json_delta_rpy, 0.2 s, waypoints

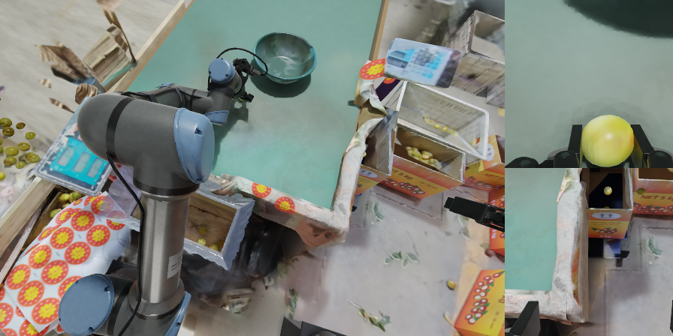R 377 -367 826, 49 1 -87, -3 -100 -2, 87. L 812 199 413, 48 -12 -87, -24 -97 0, 34. Camera 146 36 1240, 40 3 -91, 28 -95 9

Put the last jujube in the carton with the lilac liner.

{"left": {"position": {"x": -1.2, "y": -0.6, "z": 2.8}, "rotation": {"roll": 0.1, "pitch": 0.0, "yaw": 0.1}, "grip": 0.01}}
